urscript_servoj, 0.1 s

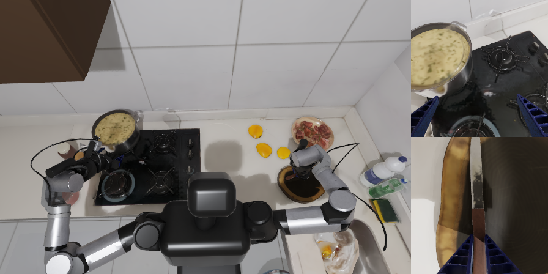R joints 98 -107 -93 -107 -95 68 -6, 289 -509 55, 10 -22 -97, -93 -37 -1, 17. L joints 56 77 86 -114 122 62 111, 346 423 282, 75 -29 -59, -37 -93 -2, 103. Camera -128 -6 1214, 50 -1 -86, -3 -100 -1
servoj([1.7119, -1.8671, -1.6212, -1.8734, -1.6609, 1.1855, -0.1090]) # right
rq_move(214) # right
servoj([0.9806, 1.3442, 1.4972, -1.9877, 2.1224, 1.0816, 1.9444]) # left
rq_move(0) # left

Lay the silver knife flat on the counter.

servoj([1.7123, -1.8641, -1.6205, -1.8754, -1.6610, 1.1844, -0.1101]) # right
rq_move(235) # right
